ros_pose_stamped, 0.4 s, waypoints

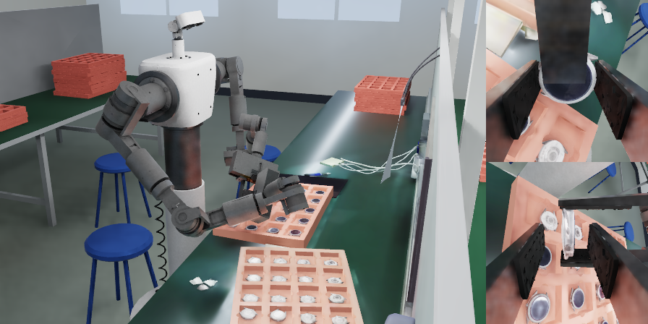R 319 -156 143, -61 56 -57, -1 71 70, 34. L 307 -141 139, 2 -71 -71, -80 -44 41, 40. Camera 851 -1681 888, -32 88 -34, 94 34 0
right_pose: {position: {x: 0.3190, y: -0.1555, z: 0.1434}, orientation: {x: 0.127, y: -0.877, z: -0.359, w: 0.293}}
right_gripper: {position: 0.0341}
left_pose: {position: {x: 0.3067, y: -0.1406, z: 0.1388}, orientation: {x: 0.828, y: -0.409, z: 0.180, w: 0.339}}
left_gripper: {position: 0.0404}

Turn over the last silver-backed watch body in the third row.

right_pose: {position: {x: 0.3397, y: -0.1739, z: 0.1627}, orientation: {x: 0.127, y: -0.877, z: -0.360, w: 0.293}}
right_gripper: {position: 0.0345}
left_pose: {position: {x: 0.3067, y: -0.1407, z: 0.1389}, orientation: {x: 0.828, y: -0.409, z: 0.180, w: 0.338}}
left_gripper: {position: 0.0345}
